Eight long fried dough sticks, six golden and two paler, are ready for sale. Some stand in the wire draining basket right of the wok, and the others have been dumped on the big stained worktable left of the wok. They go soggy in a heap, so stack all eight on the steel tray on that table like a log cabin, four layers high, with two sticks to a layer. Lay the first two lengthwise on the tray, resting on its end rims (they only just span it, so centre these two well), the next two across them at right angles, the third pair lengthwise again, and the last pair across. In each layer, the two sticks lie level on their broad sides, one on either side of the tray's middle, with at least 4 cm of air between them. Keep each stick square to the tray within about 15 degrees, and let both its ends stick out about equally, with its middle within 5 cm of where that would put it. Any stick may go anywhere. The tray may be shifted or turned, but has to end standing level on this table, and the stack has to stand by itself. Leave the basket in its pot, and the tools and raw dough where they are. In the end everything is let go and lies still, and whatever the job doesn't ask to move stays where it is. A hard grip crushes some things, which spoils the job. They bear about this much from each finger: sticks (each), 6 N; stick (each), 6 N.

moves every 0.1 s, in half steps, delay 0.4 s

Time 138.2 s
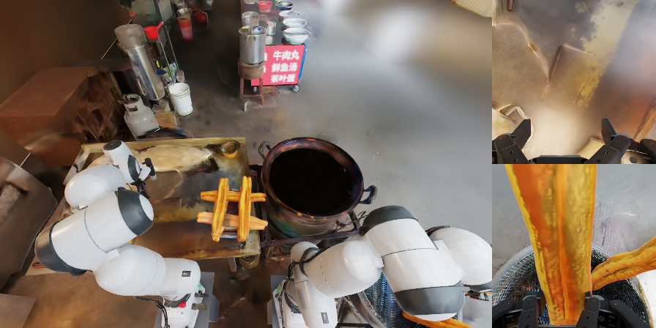C552 R708730277533594490476499403048e580617277 L365733386500600500548500412090e413611291

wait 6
R480496517501500504500
R461496535502498506500
R440494557503498510500
R426492570504498511500
R417490570502500512500
R413488570502502512500
R412490568504502511500
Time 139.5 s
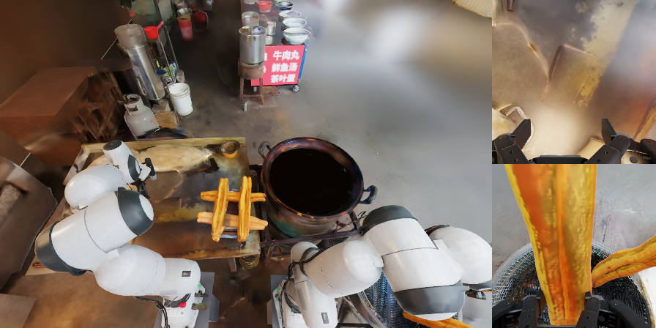C552 R706731279531595491476499403048e580616277 L365733386500600500548500412090e413611291

R412492568504504511500
R428492550503504510500
R430494550503504510500
R428494552503504510500
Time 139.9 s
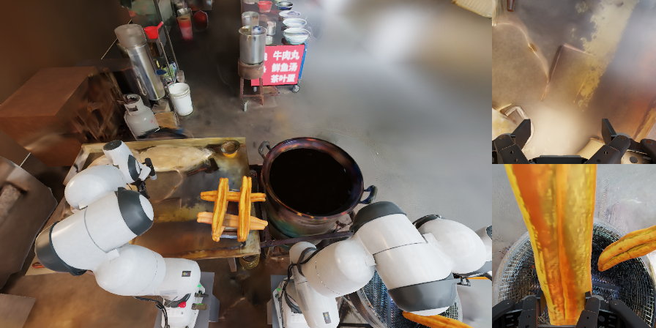C552 R696730290525597493479498402048e575615279 L365733386500600500548500412090e413611291

R423494560501506510500
R432492551501506508500
R431492553502506508500
R429490554503504510500
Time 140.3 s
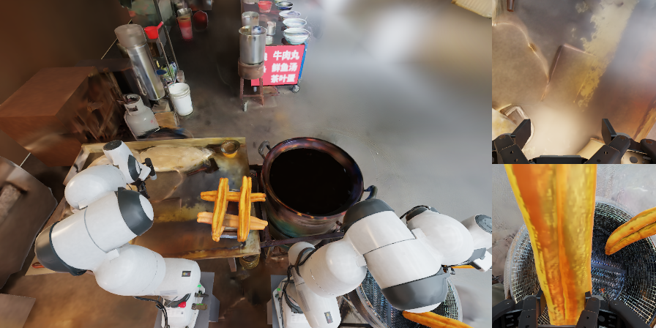C552 R686730299519598495481498402048e569613280 L365733386500600500548500412090e413611291

R424492558503504510500
R435492548501506508500
R432492551501506508500
R428492552501506508500
